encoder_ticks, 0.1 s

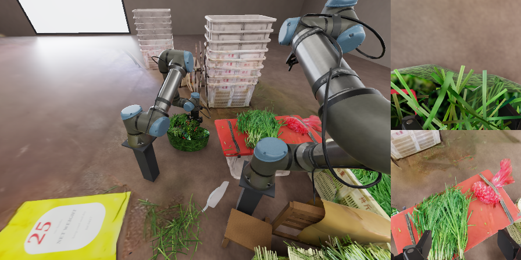R joints -73 -53 -111 -79 83 16, 367 -417 465, 48 1 -88, 0 -100 -1, 88. L joints -91 -147 -106 -19 91 0, 563 217 -198, 0 0 -100, -3 -100 0, 88. Camera -533 -241 745, 70 29 -65, 38 -92 0
1220,1440,780,1152,2998,2227,88,1011,375,843,1836,3080,2052,88

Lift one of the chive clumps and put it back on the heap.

1220,1440,780,1152,2998,2227,88,1010,373,847,1833,3083,2051,47
